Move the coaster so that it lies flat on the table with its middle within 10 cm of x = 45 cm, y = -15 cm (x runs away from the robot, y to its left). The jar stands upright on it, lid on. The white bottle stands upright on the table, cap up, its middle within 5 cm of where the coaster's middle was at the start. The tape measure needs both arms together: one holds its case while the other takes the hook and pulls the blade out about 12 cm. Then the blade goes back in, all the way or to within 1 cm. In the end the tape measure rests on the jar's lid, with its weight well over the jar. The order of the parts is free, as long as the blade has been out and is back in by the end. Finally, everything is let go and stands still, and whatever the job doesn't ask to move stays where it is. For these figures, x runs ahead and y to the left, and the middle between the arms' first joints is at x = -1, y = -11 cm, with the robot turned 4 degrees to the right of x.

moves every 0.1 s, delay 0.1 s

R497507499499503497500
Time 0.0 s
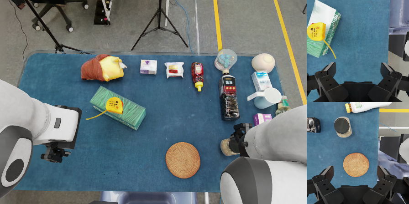C569 R561641262502600498495498400085e553554145 L439638274501600501493501400085e428554156

R495515498498505495500
R490527497497510491500
R488539496495513487500
R488547496494515484500
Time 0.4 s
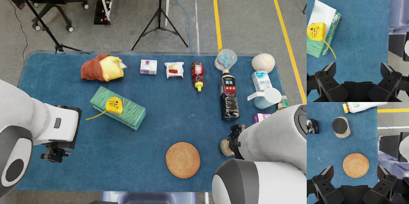C569 R559644261506600496490497401085e552554146 L439638274501600501493501400085e428554156

R488550496494516483500
R489551497494517483500
R489550498494517483500
R489549499493517484500
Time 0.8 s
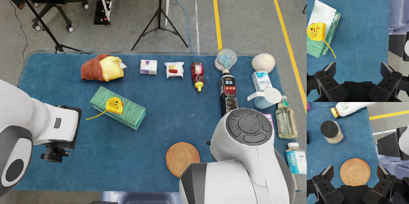C569 R554656259520597489474495404085e548551154 L439638274501600501493501400085e428554156

R488549499493517484500
R487549500493517484500
R485549502493518484500
R484550503493518485500
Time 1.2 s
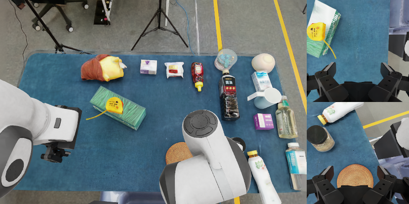C569 R551669256534592479457495410085e545548169 L439638274501600501493501400085e428554156

R483551503493518485500
R486551501493518485500
R488550498492519485500
R493549495492515488500
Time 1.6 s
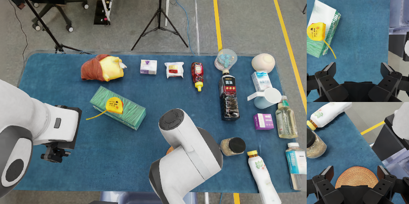C569 R547682255543585469443500418085e546547190 L439638274501600501493501400085e428554156

R497549494494511492500
R503549492495507495500
R508548490497504498500
R512546489498502499500
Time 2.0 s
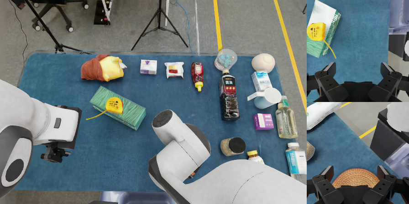C569 R546694253546580461435501424085e550551209 L439638274501600501493501400085e428554156

R514543488
R513536488
R511531488
R509526490
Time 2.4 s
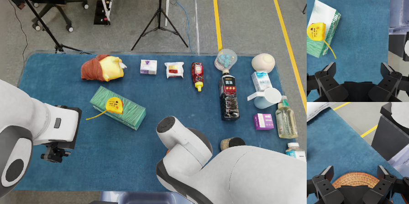C569 R550704250547579459434500425085e553554218 L439638274501600501493501400085e428554156

R508523492
R507520493
R505518494
R503518495
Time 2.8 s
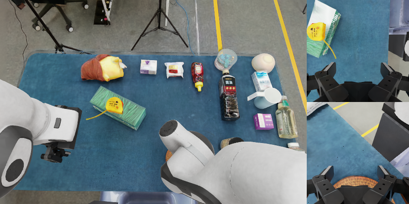C569 R552709248546579459434500425085e554556222 L439638274501600501493501400085e428554156

R502516496
R501516497
R501517497
R501515498
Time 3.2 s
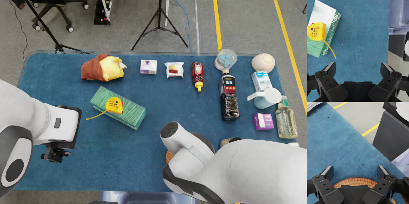C569 R553711247546579459434500425085e555558224 L439638274501600501493501400085e428554156

R500513498
R500511499
R499509500
R499508501
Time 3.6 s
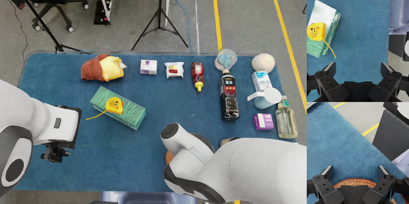C569 R553713246546579459434500425085e556559225 L439638274501600501493501400085e428554156

R499508501
R499507500
R499506500
R499503500
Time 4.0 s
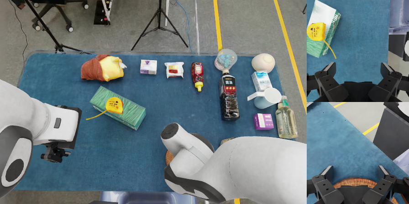C569 R553714247546579459434500425085e556559226 L439638274501600501493501400085e428554156

R499503500
R499503500
R499503500
R499500499
R498497498
R494497502
R489497505
R483497511499502501500
R478497515499503501500
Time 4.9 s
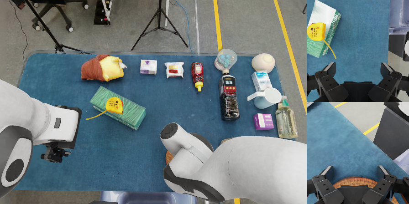C569 R553714247546579460434500425085e555559227 L439638274501600501493501400085e428554156

R472497519499505501500
R469497522498506500500
R467497523498507500500
R465498524498507500500
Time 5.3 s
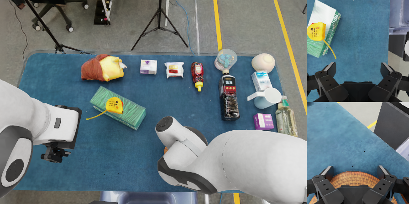C569 R546714255544580459431501427085e554562230 L439638274501600501493501400085e428554156

R466498524497506500500
R466498524497506500500
R465498525497506500500
R465498525497505500500
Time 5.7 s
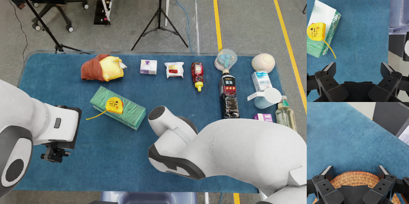C569 R539714262543580457428501430085e553565234 L439638274501600501493501400085e428554156

R464498526497505501500
R463498527498505501500
R465498525498505501500
R466498524498505501500
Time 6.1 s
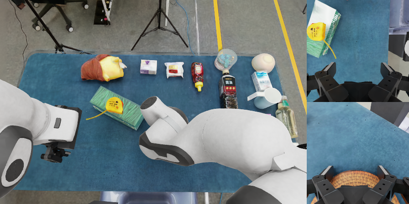C569 R531714270542579456426502432085e550569239 L439638274501600501493501400085e428554156

R474499516497504501500
R481499509497504502500
R492488504498503502500
R498478502498503502500
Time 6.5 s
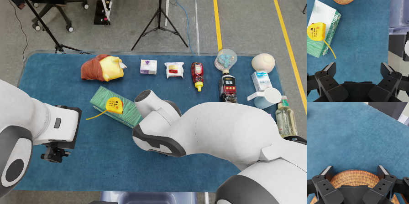C569 R527714274542579454425501434085e549573242 L439638274501600501493501400085e428554156

R509467502501498506500
R520457500503494509500
R519459498502494509500
R524458494504492510500
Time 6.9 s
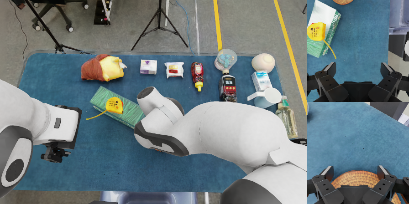C569 R529710277540580456426500433085e550570239 L439638274501600501493501400085e428554156

R527459491505490512500
R530459489506488513500 L503507508
R535457488506487514500 L506514516500502500500
R537456488507487514500 L510522526
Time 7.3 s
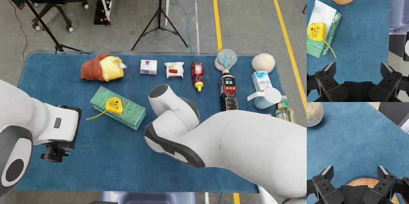C569 R536702278535586463431497427085e554561229 L439638275501600501493501400085e428553157

R538456488508486514500 L514530533499504500500
R539459487508486513500 L517535538498504500500
R540461487509485513500 L519536540497505500500
R542465487509485513500 L519536542497505500500
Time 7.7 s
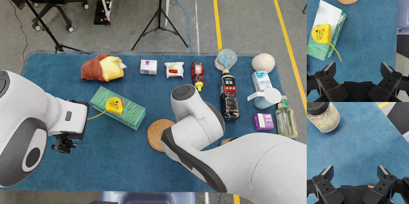C569 R548692279526593475443494418085e555552211 L442646283501600503490503401085e429550167

R544469487509485513500 L519535543497505500500
R545473487509486512500 L519535543497505500500
R545477488508487511500 L519535543497505500500
R545482488508488509500 L519535544498505500500
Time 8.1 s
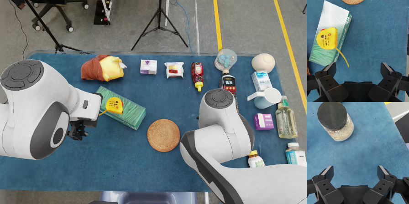C569 R559686278517597484453494412085e554548199 L446654292500600502487502401085e430547181

R545486489507489509500 L519535544498505500500
R544490490507489509500 L518535544498505500500
R542493491506490508500 L517534542498504500500
R530495492505492506500 L514527533498504500500
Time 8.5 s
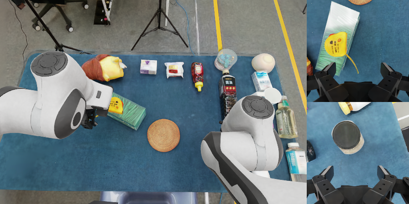C569 R573683277510599491461496408085e554546193 L450662303500600501483501401085e432546197

R525497492504493505500 L512525530499503500500
R520497493504493505500 L511522527499503500500
R518498494504494505500 L510520525500503500500
R517498494504494505500 L509518523499503500500
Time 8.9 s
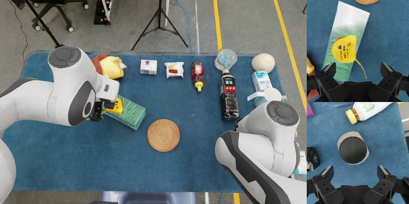C569 R581684277506600495467497406085e556546192 L453668310500600500482500402085e434547207

R512498495503496504500 L507514518499503500500
R510499495503496503500 L507513516500503501500
R508499496503496503500 L506512514
R507500496503496503500 L506511513
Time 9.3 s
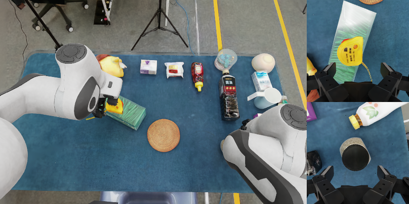C569 R586683276504600497469498405085e557546192 L455671314501600500480500402085e435549213

R508500496502496503500 L505512513
R508501496502496503500 L505512513500503501500
R509501497502497503500 L505512513
R506500498502497503500 L504510511
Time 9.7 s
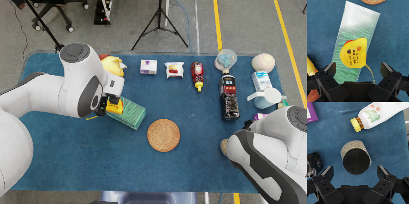C569 R589684276502600498471499404085e558546192 L456673316501600500480500402085e436550216

R503500498502498503500 L503508510
R501499499502498502500 L502507508
R500498499502498502500 L502506507
R500498499502498502500 L502505506
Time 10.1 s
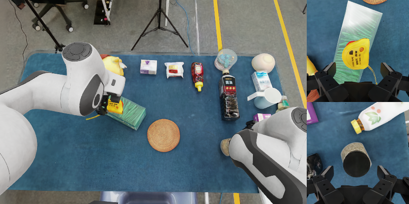C569 R590684276502600498471499404085e558546192 L457674317501600500479500402085e436550218

R499498499502498502500 L502505505
R500498498 L502505505
R500499498 L501504503
R499499497 L501503502
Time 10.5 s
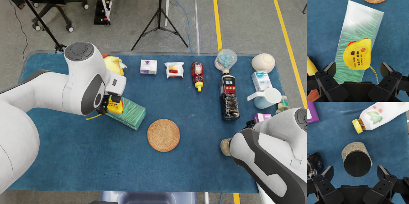C569 R590684276500600500472500404085e558546192 L457675318500600500478500402085e436551219

R498499498
R497498498
R498497499
R499497499 L499498499
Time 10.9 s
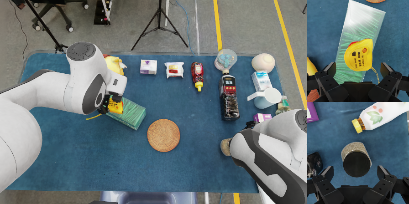C569 R590684276500600500473500404085e558546192 L457676318500600500477500403085e436551220

R500498499 L499498499
L499498499
L499499499
L499499499
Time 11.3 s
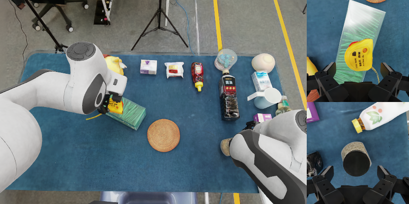C569 R590684275500600500473500404085e558546191 L457676319500600500477500403085e436551220

L499499499
L499499499
L499499499
L499499499
L499499499
L499499499
L499499499
L499499499
R500510500 L500508499
R500520500 L500517499500499500500
R501528500 L500528499
R501535500 L500538500500498500500
R502528501 L500541500
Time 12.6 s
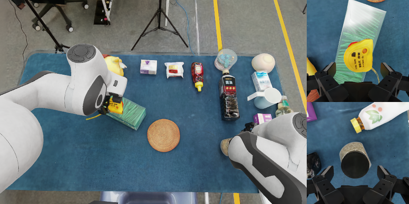C569 R589687274500600501473501404085e559547193 L457678318500600500477500403085e437552221

R502520502 L500541501499497500500
R503511504 L500530502499497500500
R503505505 L500519503
R503503505 L500511503
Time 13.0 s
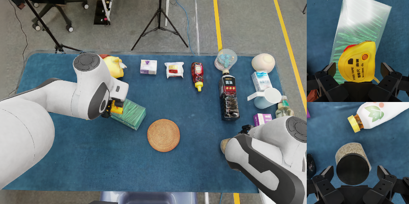C569 R589692274499600500473500404085e561547198 L457687317500600499477499403085e437554226

R503503505 L500506504501497500500
R503503504500500499460 L500505504501497500460
R503503503499500499460 L499505503501497500460
R502503502499500499460 L499506502500498500460
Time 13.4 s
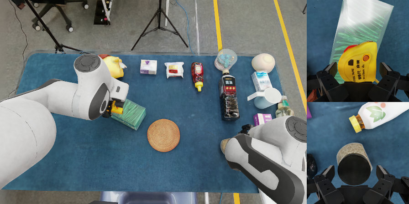C569 R589693274500600501473500404077e561548198 L457688318500600500478500402076e438554227

R501502502499500500460 L499505502500498500460
R501501501500500500460 L500505501500499500460
R500501499500500500460 L500505501500499500460
R500501499500500500460 L500505501500500500460
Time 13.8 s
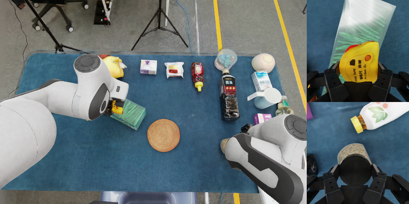C569 R590693275500600500473500404061e562548199 L457688318500600500480500402064e438554227

R500501499500500500460 L500505501
L500505501
L500505501
L500505501
L500505501
R495491499 L500492501
R490480500 L500480501
R481473502 L503466497
R471467504500498500490 L505453492499500499490
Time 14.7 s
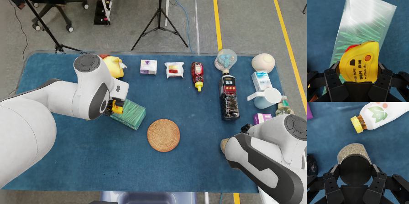C569 R589693275500600500473500404061e561548199 L457687319500600500480501402064e437554226

R471467504 L506453489
R463471504500497500490 L509456485498498493490
R458477503 L513463482498497488490
R452482503500497501490 L517471477497497484490
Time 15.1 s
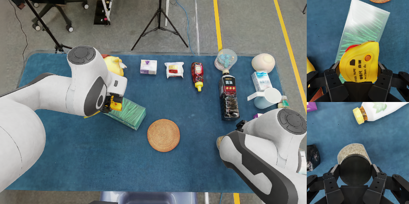C569 R582688278501600500476500403061e558547195 L458678319502600501482501402064e437551221

R448486504500497501490 L517475473497498482490
R448487503500496501490 L516477470497499481490
R449487503500497501490 L517477469498499481490
R450487503500497501490 L518477468498499481490
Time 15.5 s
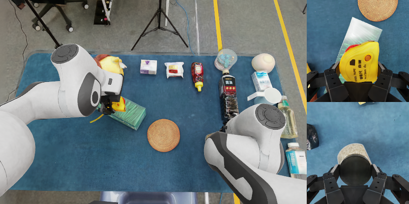C569 R569687280501600500480500402061e556547194 L463673315518598499487501401064e436550215

R450487504500497502490 L519476467499499481490
R450487505500497502490 L519476467499499480490
R450488505500497501490 L519475468499499480490
R449489506499496501490 L519475468499499479490
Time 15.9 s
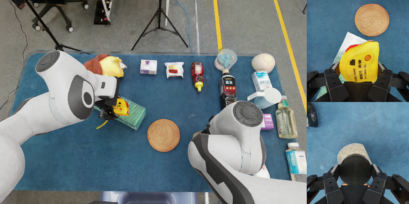C569 R554686283501600501484501401061e553547195 L468669307537593498492501400064e434548209

R447491506499496501490 L520474468500499479490
R450492507499496501490 L520475469500499480490
R450494507499497501490 L521474469501499479490
R450494507498496501490 L522474468501498479490
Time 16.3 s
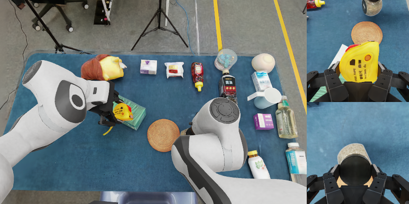C569 R541685285501600501488501401061e551547196 L472666302550586498496499400064e433547204

R453494507498496501490 L522474470501499479490
R454494507498496500490 L521476472501499481490
R454494508499496500490 L519476475502500483490
R455498507499496499490 L516479481502501487490
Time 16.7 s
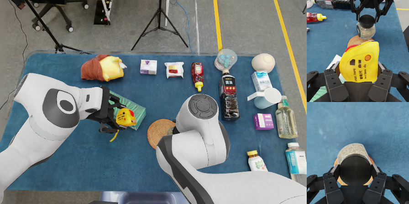C569 R528685287499600501492501400061e550548200 L475663296563577498500498400064e432546200

R455502507498496499490 L513482486503501490490
R465508505498498499490 L511484490503502493490
R475513504 L511485491503502494490
R486513503 L510486492503502494490
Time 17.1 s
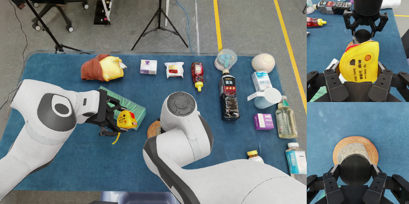C569 R516687289500600501495501400061e549550205 L476662294567574499501498400064e431546197

R493512503 L510486492503502494490
R495505503 L508488493502502495490
R497499503 L505491495502502497490
R497499502501499500524 L502495497
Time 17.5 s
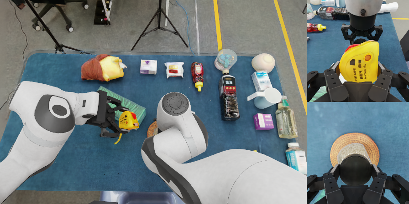C569 R514691290500600499495499400061e549551210 L479659292570571499500499400064e431546195

R497499502501499500524
R497499502501499500524
R498499502501500500518 L500502501
R498497501500500500509 L500502501
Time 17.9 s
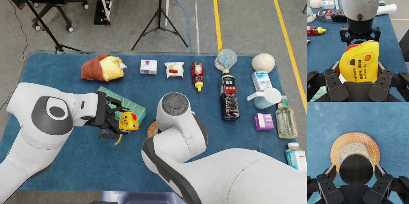C569 R514692290500600500496500400080e550551211 L479658291571571500499501400064e431546193

R499497501 L500502502
R499497500 L500502502
R500498499 L500502502
R501499498 L500502502
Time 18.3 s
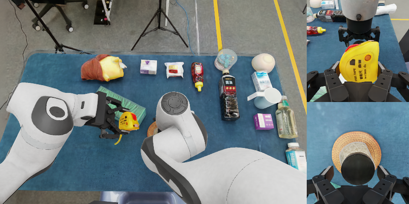C569 R513691291500600500496500400085e549551211 L479658291571571500499501400064e431546193

R501499498 L500502502
R501499498 L500502502
R501499498 L500502502
R501499498 L500501502
R500487498 L500501502
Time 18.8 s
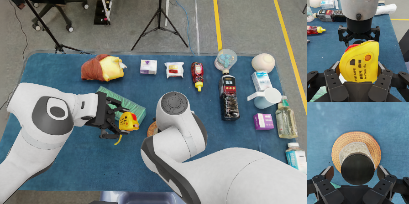C569 R514691290500600500496500400085e549551211 L479658291571571499499500400064e431546194

R500474499 L500500502
R498460499501500503460 L500499502
R495449498501498505460 L500499502
R496454496501497505460 L500499502
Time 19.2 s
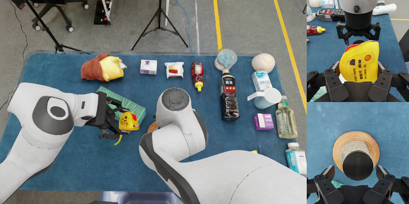C569 R513684291497600499493499400072e549550206 L479658291571571499499500400064e431546194

R494457493502497511460
R491461492502497517461
R490463491501496522470
R492464490502496523479
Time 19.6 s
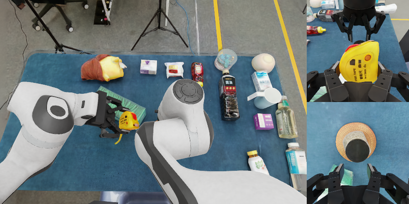C569 R509673291485599499494498400042e548548197 L479658292571571499499500400064e431546194

R492464490502496524488
R491464490503497524500
R491464489503497524500
R490464489503497524500
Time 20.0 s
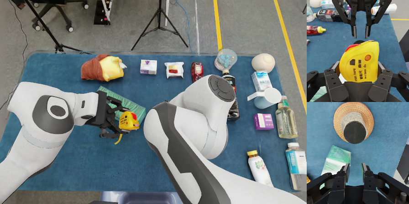C569 R504662290460592499496497400025e549546189 L479658292571571499499500400064e431546194

R489465490503497524500
R489467491503498524500
R493477493503498517500
R492483494503499513500
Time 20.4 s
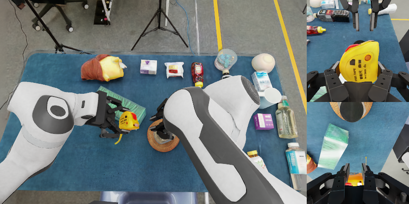C569 R500651288439579499498497400025e551546184 L479658292571571499499500400064e431546194

R490487494503499509500
R488488494503499508500
R491491495503499505500
R493493496503499503500
